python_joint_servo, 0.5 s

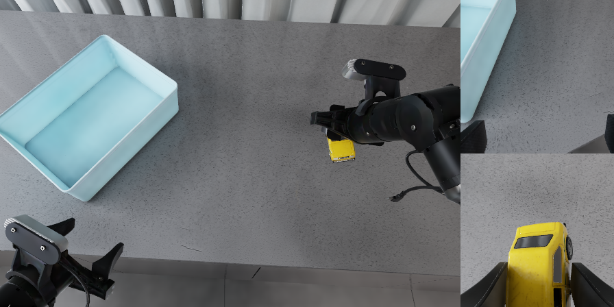R joints 16 100 -96 3 66 20, 408 -171 163, 41 16 -90, -3 -98 -19, 46. L joints 13 40 -34 -39 53 53, 207 243 152, 71 -32 -63, -41 -91 0, 88. Camera 112 22 686, 42 1 -91, 2 -100 0
right.servo_j([0.272, 1.747, -1.675, 0.055, 1.153, 0.353])
right.gripper.move(0.046)
left.servo_j([0.225, 0.699, -0.594, -0.683, 0.932, 0.928])
left.gripper.move(0.088)

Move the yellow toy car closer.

right.servo_j([0.281, 1.761, -1.676, 0.145, 1.140, 0.284])
right.gripper.move(0.036)
